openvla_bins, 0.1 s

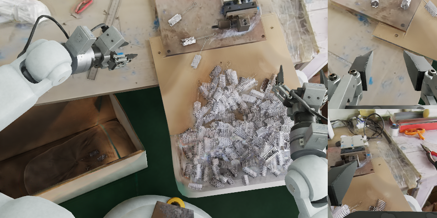R 344 -104 975, 11 -85 51, 99 11 -3, 98. L -94 -166 1086, 56 -22 80, 60 77 -21, 43. Camera 1090, 0 -25 -97

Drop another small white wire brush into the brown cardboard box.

128 128 128 128 128 128 255 143 115 133 129 129 126 113
